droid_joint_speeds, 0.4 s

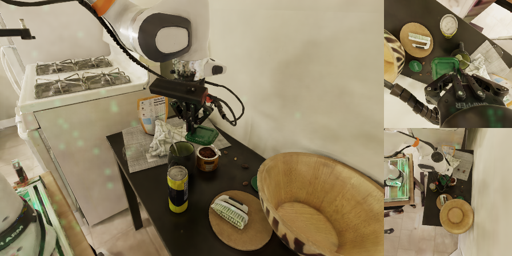R joints 7 -7 -17 -141 0 138 -29, 476 -78 208, 6 2 -100, -32 95 0, 13. Camera 131 -425 522, 60 60 -54, 72 -70 2

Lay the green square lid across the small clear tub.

[0.07, -0.14, 0.17, -0.13, -0.03, -0.05, 0.26, 1.00]
